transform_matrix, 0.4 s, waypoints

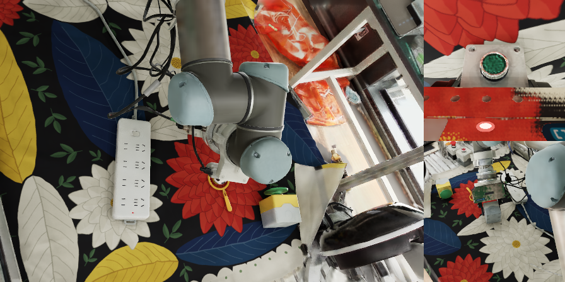R 526 68 37, -57 28 -77, -44 -90 0, 70. Camera 799 -376 760, -24 50 -83, 39 83 39
matrix: 0.695 -0.441 -0.567 0.526 -0.341 -0.897 0.280 0.068 -0.633 -0.001 -0.774 0.037; gripper: 0.070

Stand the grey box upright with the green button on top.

matrix: 0.886 -0.441 -0.143 0.524 -0.434 -0.898 0.074 0.069 -0.161 -0.003 -0.987 0.065; gripper: 0.052
